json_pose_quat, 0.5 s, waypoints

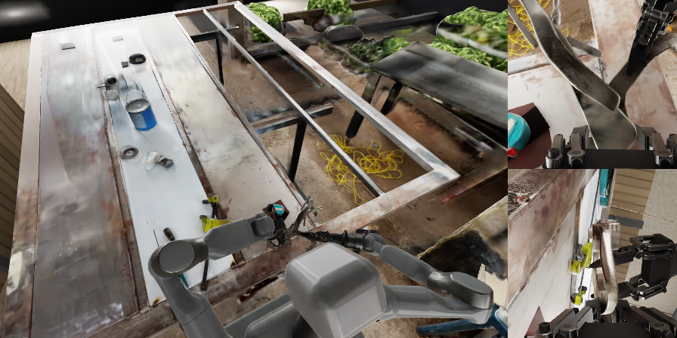R 331 -268 112, 60 79 -11, -13 23 96, 15. L 367 -208 97, 6 -57 -82, -97 16 -17, 53. Camera -13 156 1178, 58 -28 -77, -44 -90 0
{"right": {"position": [0.331, -0.268, 0.112], "rotation": [0.288, 0.150, 0.730, 0.601], "gripper": 0.015}, "left": {"position": [0.367, -0.208, 0.097], "rotation": [0.165, 0.600, -0.742, 0.250], "gripper": 0.053}}

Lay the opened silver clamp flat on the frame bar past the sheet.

{"right": {"position": [0.341, -0.273, 0.114], "rotation": [0.263, 0.130, 0.739, 0.606], "gripper": 0.000}, "left": {"position": [0.368, -0.209, 0.098], "rotation": [0.166, 0.601, -0.740, 0.252], "gripper": 0.013}}
